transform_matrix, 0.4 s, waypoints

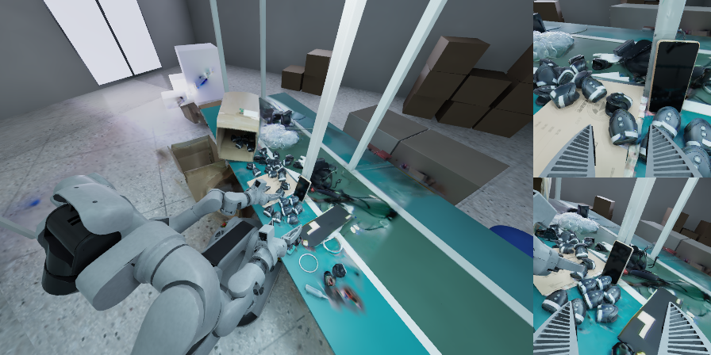R 356 -255 186, 92 1 -40, 14 -94 31, 119. L 560 -92 88, 82 -21 -54, -24 -97 1, 72. Camera -2 -358 871, 59 33 -73, 50 -87 1
right matrix: 0.371 0.137 0.918 0.356 0.335 -0.942 0.005 -0.255 0.866 0.306 -0.396 0.186; gripper: 0.119
left matrix: 0.525 -0.235 0.818 0.560 -0.114 -0.972 -0.206 -0.092 0.843 0.015 -0.537 0.088; gripper: 0.072

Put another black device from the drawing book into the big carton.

left matrix: 0.526 -0.173 0.832 0.608 -0.076 -0.985 -0.157 -0.105 0.847 0.019 -0.531 0.036; gripper: 0.074
